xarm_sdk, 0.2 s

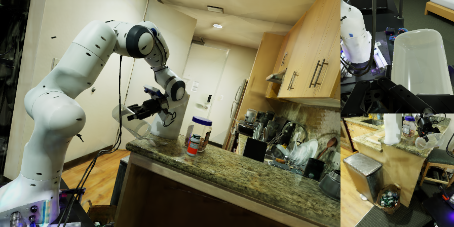R 360 174 122, -88 14 -46, 16 99 0, 82. Camera -211 -669 341, 71 69 -15, 70 -66 26
arm.set_servo_cartesian([360.4, 174.3, 121.8, -179.5, -62.8, 170.0])
arm.set_gripper_position(798)

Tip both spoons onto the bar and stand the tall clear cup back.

arm.set_servo_cartesian([313.8, 187.6, 115.0, -179.4, -60.0, 169.6])
arm.set_gripper_position(413)
